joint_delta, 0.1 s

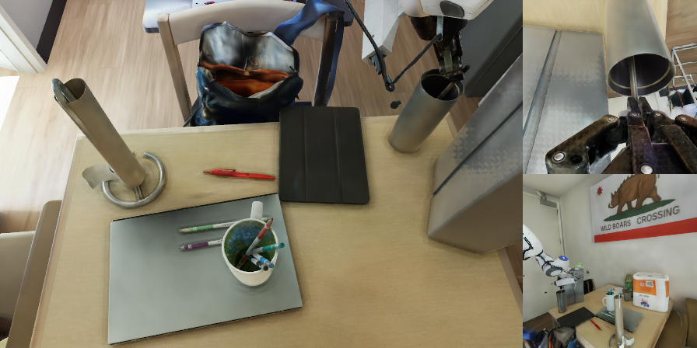R joints -10 29 37 -111 25 153 -77, 615 340 228, 11 56 -82, -97 24 3, 7. Camera 1013 -17 667, -45 2 -89, 6 100 -1

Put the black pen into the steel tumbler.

R513520492489493545494493
